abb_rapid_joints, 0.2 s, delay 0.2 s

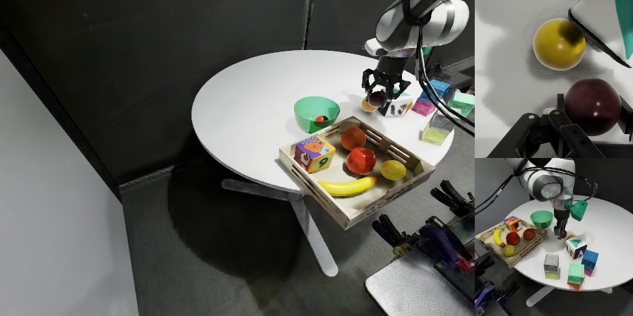R joints -8 34 -8 -113 10 148 -128, 598 -162 76, 3 1 -100, -96 -28 -3, 53. Camera 145 538 554, 66 -25 -71, -42 -90 -8
MoveAbsJ [-7.8,34.4,-7.6,-112.7,9.8,147.7,-127.8], vmax, fine, tool0;
g_MoveTo 52.9;

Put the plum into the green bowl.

MoveAbsJ [1.8,28.2,-11.6,-111.8,8.1,139.2,-102.5], vmax, fine, tool0;
g_MoveTo 13.0;
